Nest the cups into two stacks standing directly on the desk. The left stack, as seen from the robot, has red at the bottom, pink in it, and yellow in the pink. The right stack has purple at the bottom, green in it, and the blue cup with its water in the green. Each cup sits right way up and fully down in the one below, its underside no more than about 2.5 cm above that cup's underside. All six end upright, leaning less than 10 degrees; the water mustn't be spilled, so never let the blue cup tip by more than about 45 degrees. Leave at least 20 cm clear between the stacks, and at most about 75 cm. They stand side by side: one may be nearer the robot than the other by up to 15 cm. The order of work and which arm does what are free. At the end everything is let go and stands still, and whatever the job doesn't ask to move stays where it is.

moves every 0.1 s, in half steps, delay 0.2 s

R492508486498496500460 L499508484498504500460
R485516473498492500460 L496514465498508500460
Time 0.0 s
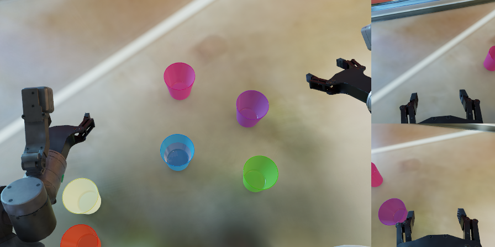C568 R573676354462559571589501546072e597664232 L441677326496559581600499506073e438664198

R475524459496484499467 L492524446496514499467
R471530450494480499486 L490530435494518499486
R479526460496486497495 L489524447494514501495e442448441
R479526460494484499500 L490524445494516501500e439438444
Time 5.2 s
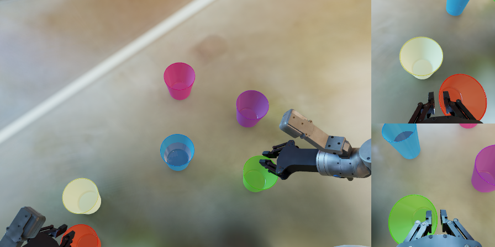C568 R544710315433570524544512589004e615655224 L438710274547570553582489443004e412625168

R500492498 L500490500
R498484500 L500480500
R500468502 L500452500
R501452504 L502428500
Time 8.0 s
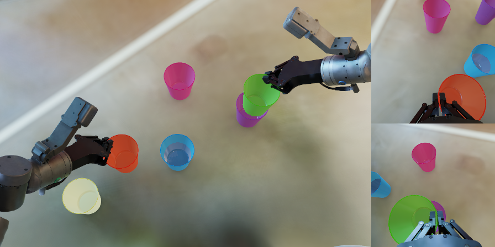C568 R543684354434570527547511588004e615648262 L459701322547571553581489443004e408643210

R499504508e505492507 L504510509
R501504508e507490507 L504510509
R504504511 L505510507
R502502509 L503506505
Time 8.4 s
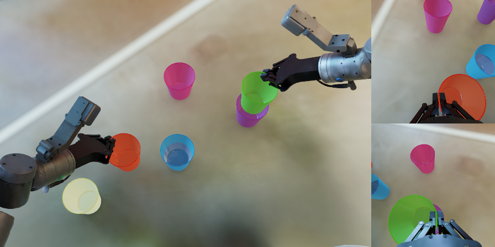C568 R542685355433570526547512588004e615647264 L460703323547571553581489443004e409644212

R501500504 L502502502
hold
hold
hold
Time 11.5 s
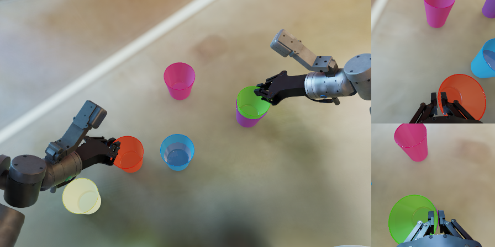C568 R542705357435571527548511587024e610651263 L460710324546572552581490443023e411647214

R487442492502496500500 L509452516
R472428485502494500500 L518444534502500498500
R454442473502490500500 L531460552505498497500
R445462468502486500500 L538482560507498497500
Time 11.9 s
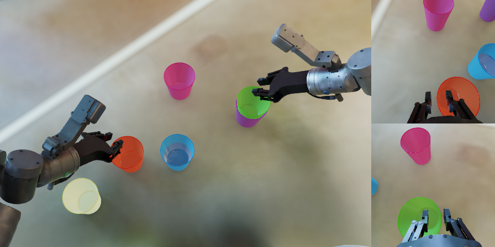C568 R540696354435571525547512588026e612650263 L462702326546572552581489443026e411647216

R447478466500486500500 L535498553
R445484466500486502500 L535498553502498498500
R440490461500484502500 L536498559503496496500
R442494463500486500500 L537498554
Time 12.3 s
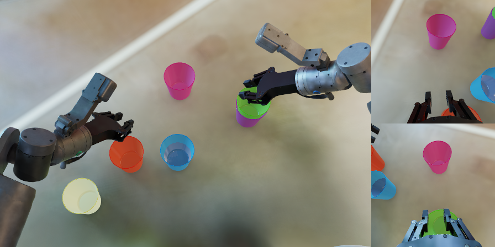C568 R530691348432571520539511592026e611650264 L468700338546570555582490444026e417650225

R442498463500486500500 L535500555504496499500
R438502460500484500500 L536500559505496497500
R444502463500484500500 L535498553
R445510466502486502500 L533498553502498498500
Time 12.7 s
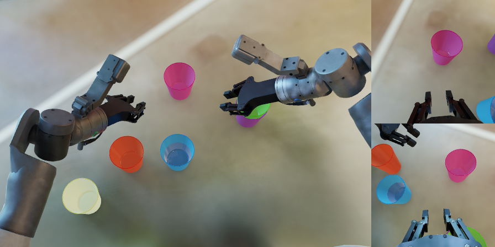C568 R518691340431571512529512595026e607651265 L475700349546567558583489446026e424652234

R447518466502486502500 L537498555504496499500
R453524467500488500500 L535498551
R473514481500492498500 L521498530502500498500
R478510488500494500500 L516498525
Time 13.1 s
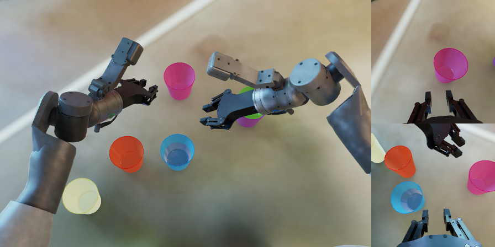C568 R508695333429570506519512597026e604653266 L481701359546566560584489448026e430653242

R478514488 L518502526500498498500
R478516486500496500500 L522496526
R484514487 L514498521
R487512492500496500500 L511498518
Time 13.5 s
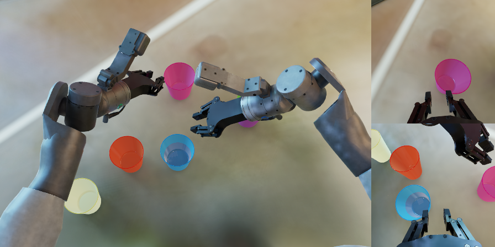C568 R503697330429570503516511598026e601654266 L484701364546565561585488448026e434652247

R489510492 L512498514
R491508494 L512498512
R491506494 L510498510502500500500
R491508494500498500500 L510498510
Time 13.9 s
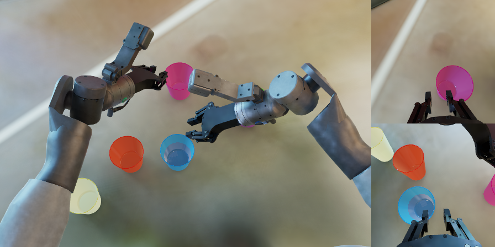C568 R501699329429570502514511598026e600655266 L486701367546565561585488448026e436651250

R491508492 L510498512
R494504497 L506498509
L504498503
hold
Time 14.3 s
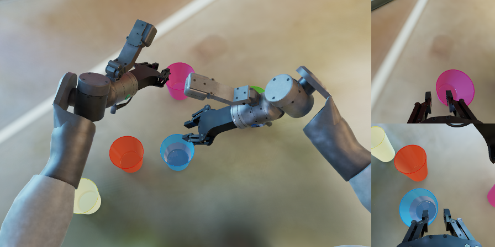C568 R499701328429570501513512598026e599655266 L487700369546564562585489449026e438651251

L504498501
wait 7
R492516501 L505516507
R486528501 L510528512
R484530499 L510530512
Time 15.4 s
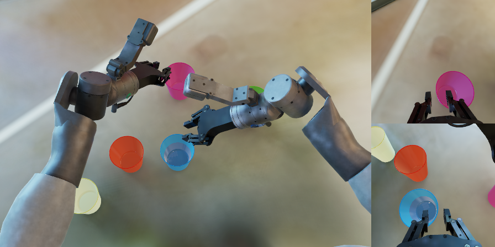C568 R499702328429570502513511598026e598655266 L487701370546564562585489448026e439651252

R486522501 L506522511
R489518502 L504518509
R492514501 L505514507
R494512501 L505512505
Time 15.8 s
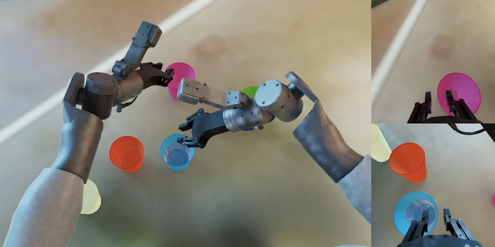C568 R496707328429570502513511598026e595656266 L489706372546564561585489448026e442650254

R492512501 L505510507
R494512501 L503512507
R494512501500498500500 L503512507
R496508501 L502508502
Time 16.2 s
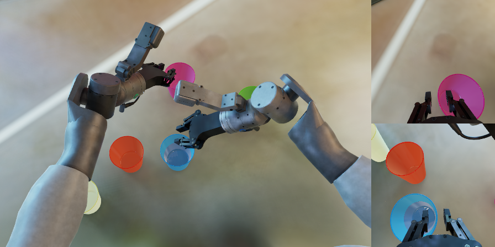C568 R495709328429570502513511598026e593657266 L490709373546564561585489448026e444650256

hold
hold
hold
hold
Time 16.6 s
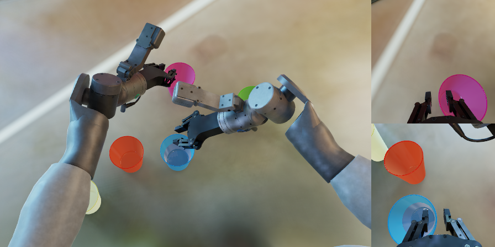C568 R494710328429570501513511599026e593657267 L490710374546564561585489448026e444649257

R500500498498500500473 L500500500500500498474
R500500498498500500473 L500500500500500498474
R500498500500500500485 L498500500500500500485
hold
R500490500 L500490500
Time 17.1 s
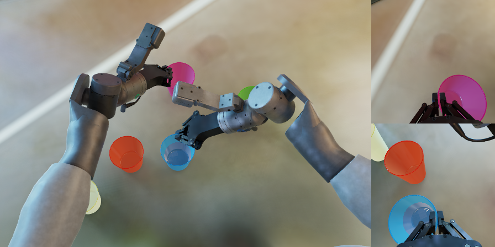C568 R494710328429570501513512598004e593657267 L490710374546564561585489448004e444649256

R500482500 L500480500
R504460503 L495454495
R509440508 L488434486
R527424521502506500496 L476426465
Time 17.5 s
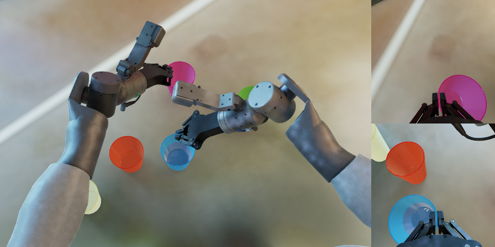C568 R494707328429571500513512598004e594656267 L490706373546565561585488448004e442650255

R543418530502512500496 L465428445
R558416539502516500496 L457436433
R565418542502516500496 L458438431502498500497
R562432540502514500496 L461450438
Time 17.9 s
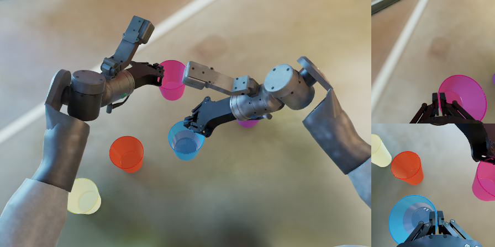C568 R502692333430571505520512597004e599653268 L484691363546564561585488448004e433651246

R552442536502514502496 L467460447
R547448531502514502496 L468464451
R553458532502514500496 L465474447
R557466531500514500496 L463482445e455486445
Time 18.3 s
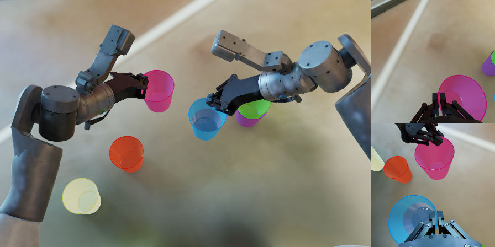C568 R514680340430570513530512595004e606650269 L477683351546564562585489449004e424652235

R559470531500514500496 L466490443e455482445
R559486533502512500496 L463500445
R561504535500512500496 L464510443
R559514533498512500496 L467514447
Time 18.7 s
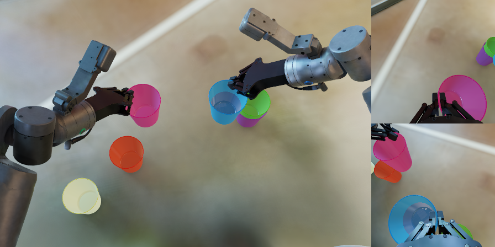C568 R525675347432570520539511592004e611648268 L470680340545564562585489449004e417650225

R541508522500508500496e521488496 L480508466
R532508516e519488497 L485508473
R534512516500504498496 L485506473
R532508516 L483508472500498500497e479480470
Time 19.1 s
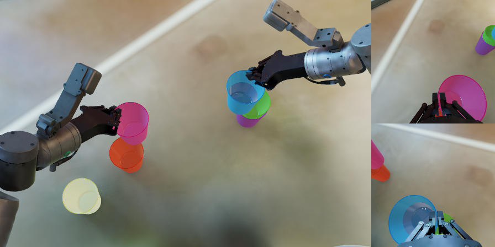C568 R534677352433570524544511589004e614646267 L465682332545564562585489449004e412647215

R526506515500504500496 L488506477e482480474
R520506512 L489508482
R515504509500504502496 L492506486
R513502506 L492504488
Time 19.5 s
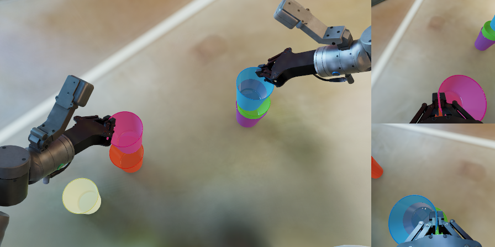C568 R539679355434571526546511588004e615645267 L462684327545564562586489450004e409645210

R513504506 L494502489
R515504507 L496502489
R515502507500502500496 L496502491
R511500506 L495502493
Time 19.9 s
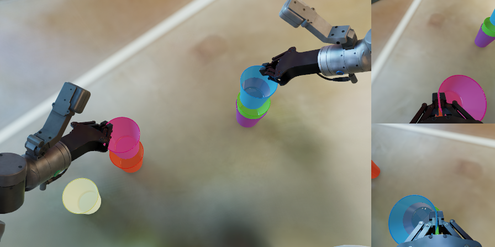C568 R541680356434570526547511588004e616645266 L461685325545564562586489450004e408644208

R506500503 L497500495
hold
hold
hold
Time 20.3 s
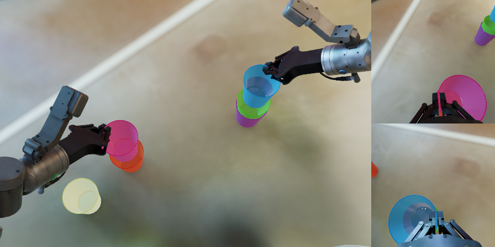C568 R542680357434570527547511587004e616645266 L460685324545564562586489450004e408643206

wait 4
R500530500 L502530500
R498554500 L502556502
R497558495 L503562496
R497548495 L503550496
R498542498498500498496 L502542498
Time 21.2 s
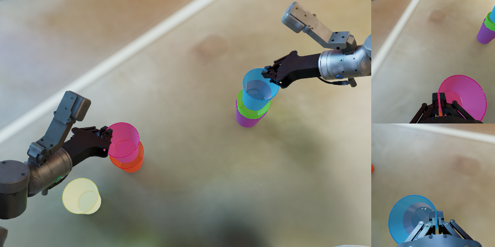C568 R543687357434570527548511587004e615647265 L460692324545564563586489450004e409644206

R497536495 L502538498
R496528497 L502530498
R498524498 L502526498
R498520498 L502520498
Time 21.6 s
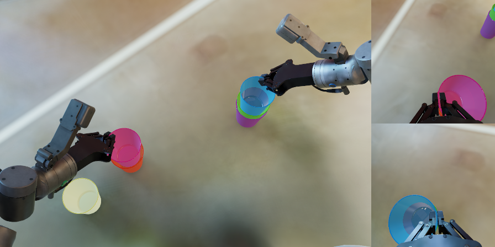C568 R543694357435571527548511587004e613648264 L460699324545564563586489450004e410646206

R496516499 L500518498
R496512499 L500512498
R498512500 L502514498
R498512500 L502514498
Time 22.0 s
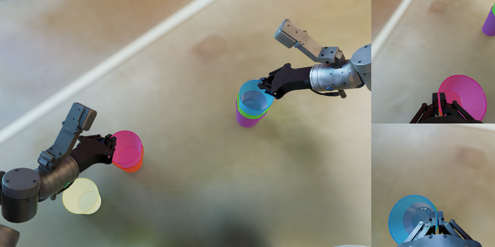C568 R543697357435571527548511587004e613649264 L460702324545564563586489450004e411647206

R498514498 L502516498
R496510497 L502512498
R498506498 L502506498
hold
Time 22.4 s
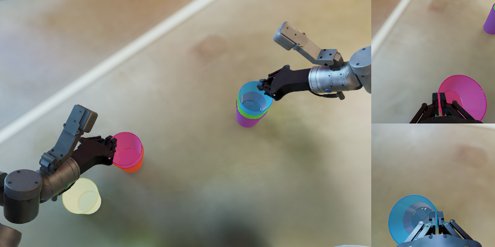C568 R543699357435571527548511587004e612649264 L460704324545564563586489450004e411647206

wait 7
R498498500500500500524 L500500500498500502524
R498498500500500500524 L500498500498500502524
R500484500500500500518 L502476502500500500518
R500470500 L500458502
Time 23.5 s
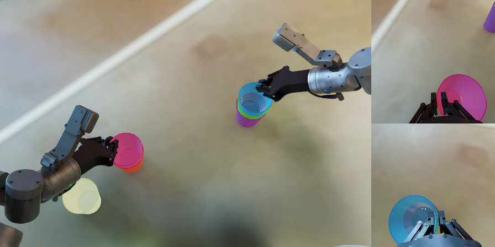C568 R542699356435571527548511587024e612649264 L460705324545565562586489450023e411647206

R508446499 L479446484500498502500
R514430499 L462442465
R527436497 L450472450497496504500
R532450492 L449500444495494503500
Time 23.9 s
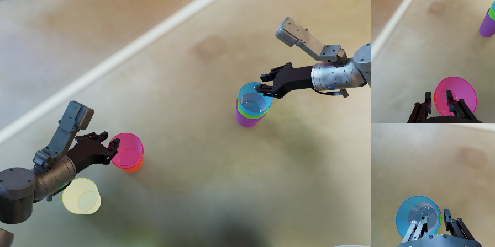C568 R544691356435571526548512587026e615647263 L457695320545565562586488450026e408642203

R537458488 L450512440493494503500
R524474492 L466508461495496503500
R526474493 L466512463497496504500
R531468485 L460514454498496502500
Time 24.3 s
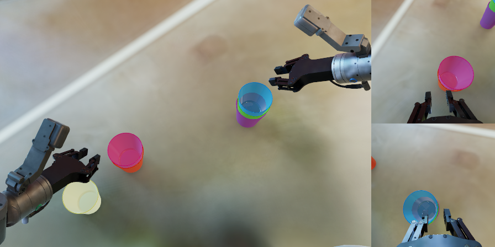C568 R550682354435571527548511587026e620644262 L449695310541567562588489454026e403633193

R537464488500502502500 L451520446493494503500
R526476493 L467514459493496503500
R513490496e519482497 L474510467
R503496496e514484501 L475508471
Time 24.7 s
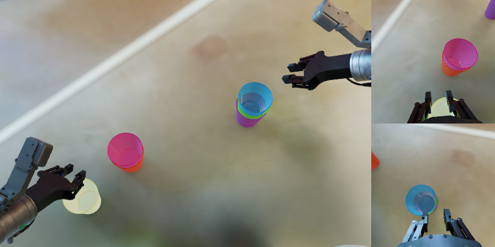C568 R555677352434570527548512587026e624641260 L441698302539569562589488457026e401625188

L477510471496498501500
L480510476e503490482
L485506483e505494485
L486504485
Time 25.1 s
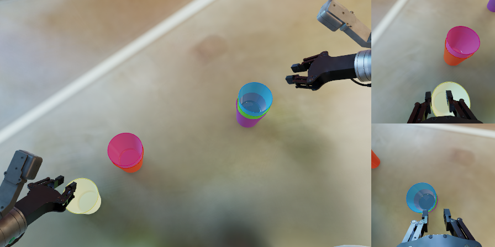C568 R556677352434570527548512587026e626639259 L437699297538570561590489457026e401620184

L488504488
L488504490498498502500
L490504490
Re508490503 L490504490
